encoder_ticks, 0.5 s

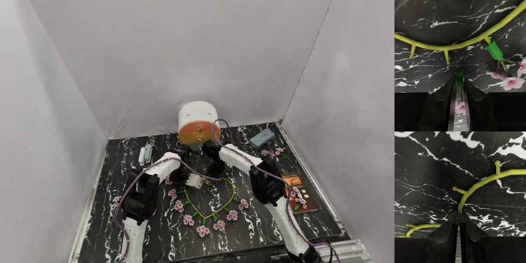R joints 30 139 118 -68 7 89, 400 -51 17, 8 -11 -99, -84 -54 -1, 5. L joints -25 126 97 -59 0 91, 402 145 27, 3 -3 -100, -89 45 -4, 9. Camera -93 58 892, 69 -4 -72, -8 -100 -3
2395,3634,3388,1278,2131,3058,5,1759,3486,3153,1381,2053,3079,9

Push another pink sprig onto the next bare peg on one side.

2395,3634,3388,1278,2131,3058,0,1752,3475,3141,1417,2059,3079,0
